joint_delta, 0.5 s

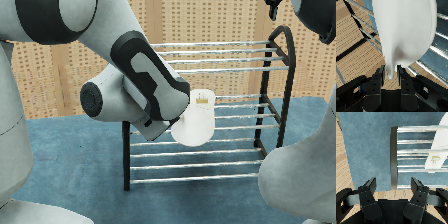R joints -29 -19 11 -116 6 108 124, 486 -377 466, 18 -2 -98, 14 99 1, 62. L joints -24 0 -11 -138 -147 155 -123, 479 -107 250, 58 -69 -43, 23 64 -73, 23. Camera -424 119 779, 84 -18 -51, -21 -98 0

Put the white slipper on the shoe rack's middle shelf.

R500500500500500500500499 L500493499494501501497509
